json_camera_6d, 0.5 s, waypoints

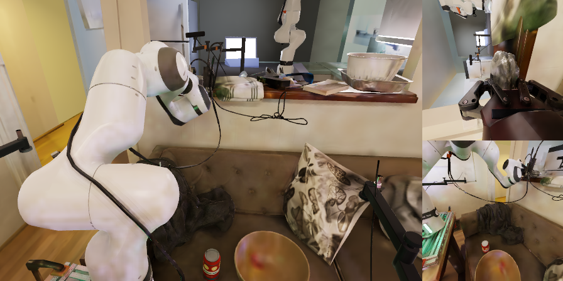R -84 -296 1233, 6 -26 96, -2 96 26, 54. Camera 1072, 0 -90 -44
{"arm": {"position": [-0.084, -0.296, 1.233], "rotation": [0.998, 0.036, -0.047, -0.022, 0.964, 0.264], "gripper": 0.054}}

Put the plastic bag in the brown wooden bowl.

{"arm": {"position": [-0.086, -0.316, 1.204], "rotation": [0.998, 0.027, -0.052, -0.011, 0.962, 0.274], "gripper": 0.011}}
